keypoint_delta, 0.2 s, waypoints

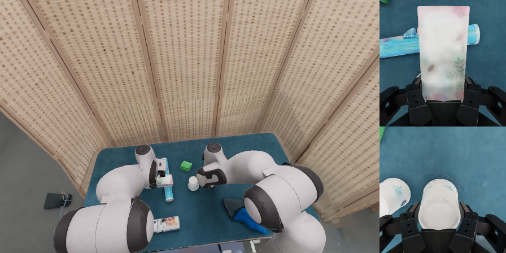R 97 1051 503, 0 100 0, 100 0 7, 57. L -232 1007 469, 0 100 0, 7 0 -100, 54. Camera 1141, -2 75 66, 100 3 0

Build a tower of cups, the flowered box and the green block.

R501518497502500502494500502 L499500500502500500501500500
